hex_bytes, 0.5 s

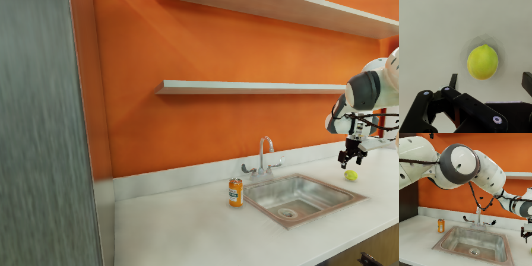R 772 333 967, 11 96 25, -97 16 -19, 88. Camera 522, 0 13 99, 100 4 0

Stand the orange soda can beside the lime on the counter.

83CAC96ED7D78027FA01C
